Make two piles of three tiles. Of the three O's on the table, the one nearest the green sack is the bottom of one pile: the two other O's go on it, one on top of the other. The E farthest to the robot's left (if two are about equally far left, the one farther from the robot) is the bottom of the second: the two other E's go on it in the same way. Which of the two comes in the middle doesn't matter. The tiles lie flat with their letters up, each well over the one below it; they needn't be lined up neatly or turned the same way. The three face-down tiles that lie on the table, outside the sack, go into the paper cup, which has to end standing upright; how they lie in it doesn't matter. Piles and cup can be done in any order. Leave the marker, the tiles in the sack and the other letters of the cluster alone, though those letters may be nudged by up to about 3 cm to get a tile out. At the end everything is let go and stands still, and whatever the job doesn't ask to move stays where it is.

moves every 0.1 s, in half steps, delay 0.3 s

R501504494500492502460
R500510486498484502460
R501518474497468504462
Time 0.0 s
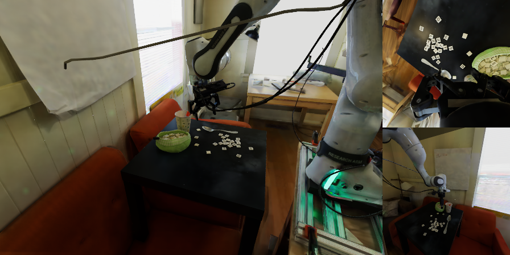C528 R522600459518598502407518467088e585463401

R503526462495456505472
R506532454495448507482
R509534451495446507491
R513532449495444507500
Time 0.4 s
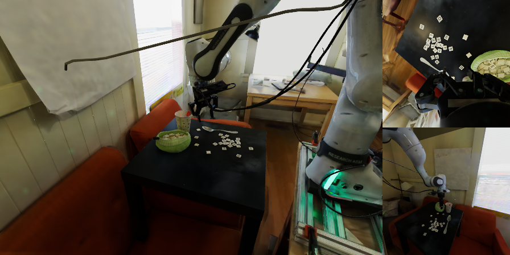C528 R521602457517599502411516457055e585463401

R513530449497442508500
R514528451497442508500
R514528451497442508500
R514526451495442507500
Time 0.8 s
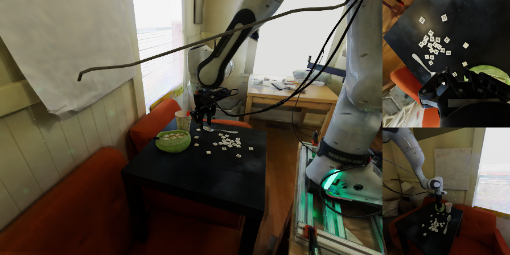C528 R521608450513599503426512434046e585463400

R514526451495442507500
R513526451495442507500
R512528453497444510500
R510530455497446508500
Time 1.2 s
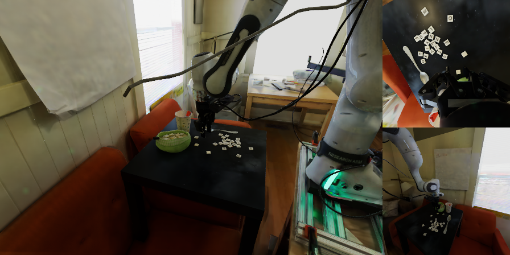C528 R521614442509600503446507416046e585463400

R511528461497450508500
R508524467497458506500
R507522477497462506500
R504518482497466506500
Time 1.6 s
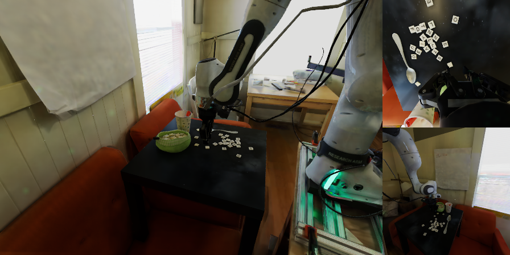C528 R522618435505600502470504405046e584463401

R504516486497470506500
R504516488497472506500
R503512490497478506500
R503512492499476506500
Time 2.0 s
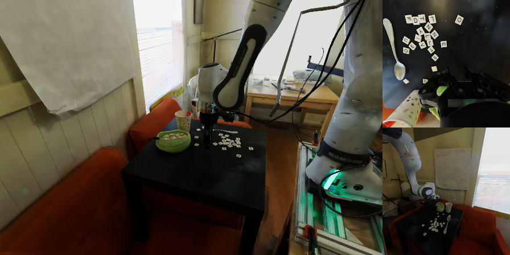C528 R523621432503600501486502401046e584464403

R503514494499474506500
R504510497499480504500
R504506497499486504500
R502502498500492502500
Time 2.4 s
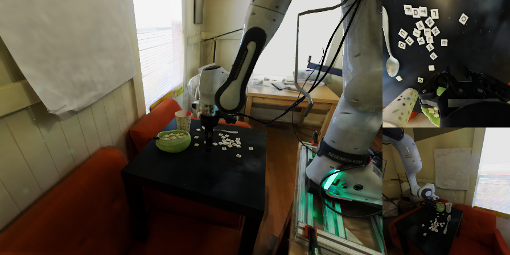C528 R523623430501600500497500400046e583465404

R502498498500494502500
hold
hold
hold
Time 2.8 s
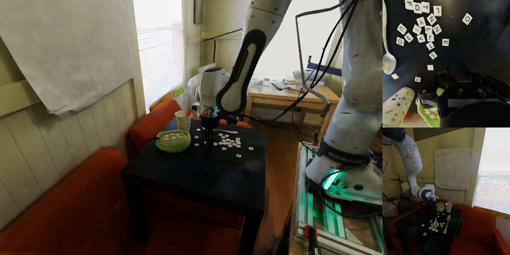C528 R523625430501600500501500400046e583466406

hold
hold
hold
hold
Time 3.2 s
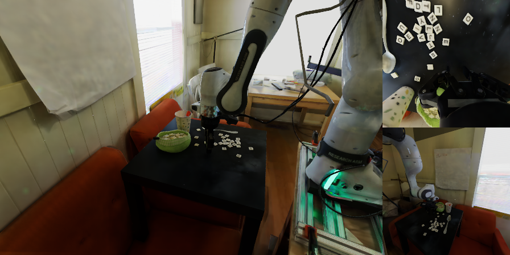C528 R523624430501600500503500400046e583466406

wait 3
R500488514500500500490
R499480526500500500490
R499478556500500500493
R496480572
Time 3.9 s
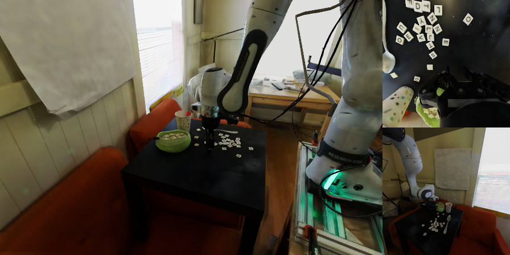C528 R523624430500600500503500400043e584466406

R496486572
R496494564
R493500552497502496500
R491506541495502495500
